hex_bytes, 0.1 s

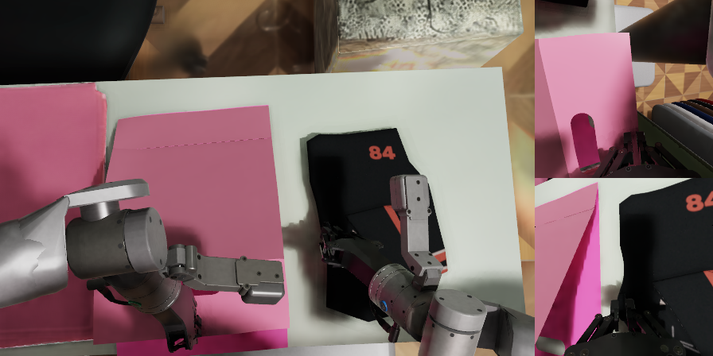R 89 925 121, -43 73 52, 88 46 9, 9. L -90 836 -8, 19 93 -30, 7 -32 -94, 7. Camera 985, 0 98 21, 100 0 0

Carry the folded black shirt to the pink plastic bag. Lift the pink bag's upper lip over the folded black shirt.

8027FF7F48157F7817FFF81B7D7786800800800FFF
